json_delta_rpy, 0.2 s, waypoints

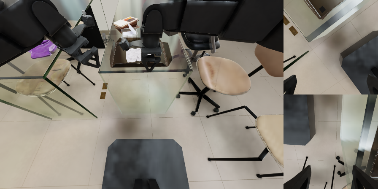R 535 -6 110, -6 0 -100, 100 3 -6, 58. L 527 233 143, 20 -14 -97, -58 -82 0, 99. Base. Camera 222 24 396, 50 0 -86, 0 -100 0

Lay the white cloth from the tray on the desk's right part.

{"right": {"position": {"x": -0.1, "y": 0.0, "z": 0.0}, "rotation": {"roll": 0.1, "pitch": 0.0, "yaw": 0.0}}, "left": {"position": {"x": 0.1, "y": 0.0, "z": 0.1}, "rotation": {"roll": 0.0, "pitch": -0.1, "yaw": 0.0}}, "base": {"forward": 9.8, "left": 2.1, "turn_left": 0.0}}
